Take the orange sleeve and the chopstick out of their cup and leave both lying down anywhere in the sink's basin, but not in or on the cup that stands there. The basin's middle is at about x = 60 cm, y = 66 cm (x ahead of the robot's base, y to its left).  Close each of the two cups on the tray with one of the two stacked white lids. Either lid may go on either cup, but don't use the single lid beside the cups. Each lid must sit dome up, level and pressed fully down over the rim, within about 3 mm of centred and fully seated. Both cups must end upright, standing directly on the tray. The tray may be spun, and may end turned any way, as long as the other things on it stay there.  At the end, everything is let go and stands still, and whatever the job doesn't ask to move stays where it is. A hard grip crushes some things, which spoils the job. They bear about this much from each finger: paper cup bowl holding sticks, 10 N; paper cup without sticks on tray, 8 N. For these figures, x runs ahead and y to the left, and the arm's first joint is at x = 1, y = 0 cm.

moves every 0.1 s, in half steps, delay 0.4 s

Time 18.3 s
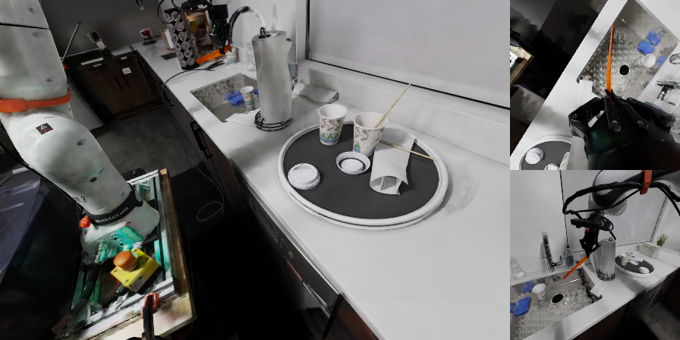C543 R456556493485598514545494589006e412478377

R448580554507526518494
R448580552505526518494
R450582550505528518494
R454584550505528518494
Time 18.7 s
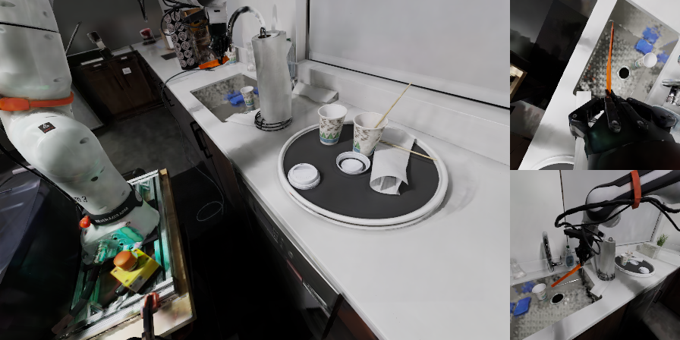C543 R451567500483597518556495583006e413481381

R456584548507528518494
R460588545505520514494
R464590543506514512494
R466588541504508508494
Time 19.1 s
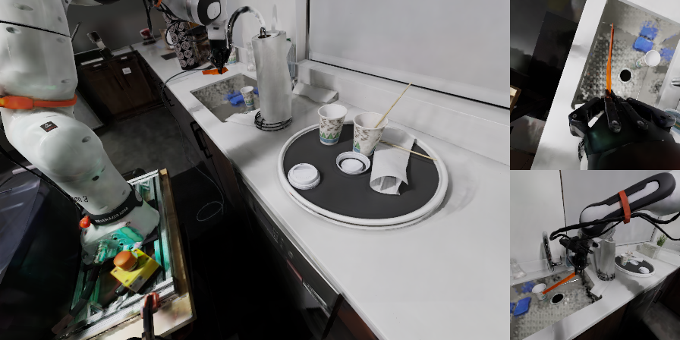C543 R446579507480596522567497575006e414485386

R470588541504506508494
R476588543504504508494
R482588543506502506494
R488592544506502506494
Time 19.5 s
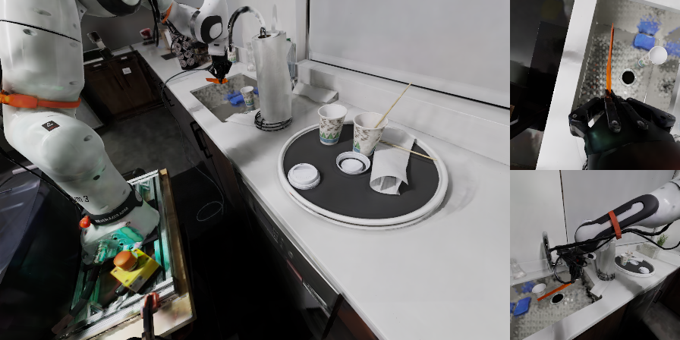C543 R443593512478595524573499568006e416491392

R490594540506502506494
R493594538504502506494
R495594538504500504494
R494594540506500504494
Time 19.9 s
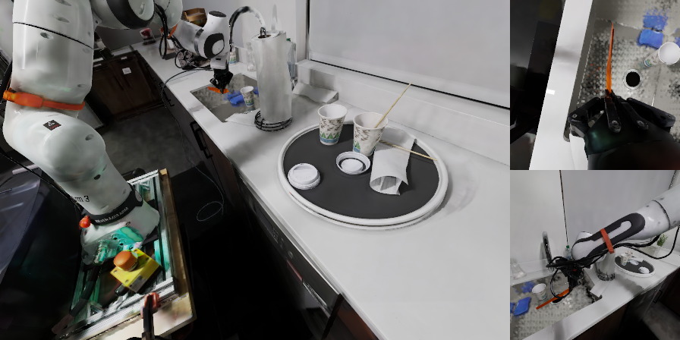C543 R440606516478594525574500567006e417498397

R496594540506498502494
R499596538506498502494
R501598536506496502494
R501592534506496502494
